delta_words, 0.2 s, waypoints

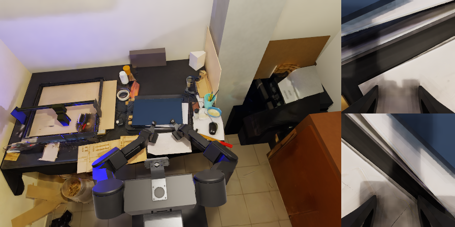R 12 1320 645, -28 91 31, 72 -1 69, 50. L -160 1320 619, 16 92 36, 92 -1 -39, 49. Camera 1335, -2 85 52, 100 3 0

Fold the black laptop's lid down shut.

R left 5 down 3 away 6 ccw 1 open 1 L left 14 down 1 away 9 ccw 2 open 1
